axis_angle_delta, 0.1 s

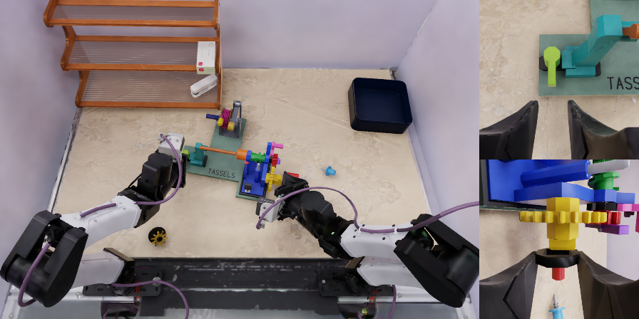R 258 -126 76, 75 53 -39, 50 -8 86, 40. L 312 180 73, 84 -19 -50, -21 -98 1, 32. Camera -154 12 966, 48 -1 -88, 0 -100 1

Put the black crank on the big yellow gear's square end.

right position: 0.1 0.1 0.3; rotation: 0.64 -0.72 -0.28 0.8; gripper: 0.0
left position: 0.0 0.0 0.0; rotation: 0.60 0.79 -0.13 0.1; gripper: 3.2
